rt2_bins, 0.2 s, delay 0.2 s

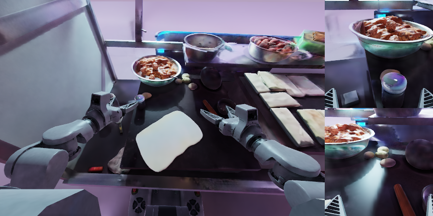R 428 -219 125, 89 19 -42, 21 -98 0, 119. L 470 230 128, 87 -19 -45, -21 -98 1, 119. Base. Head 0 50. Camera 53 23 580, 64 2 -77, 3 -100 0

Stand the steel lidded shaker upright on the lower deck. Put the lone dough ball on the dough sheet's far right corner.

0 128 128 128 128 128 128 2 131 119 111 129 130 129 2 128 128 128 128 128
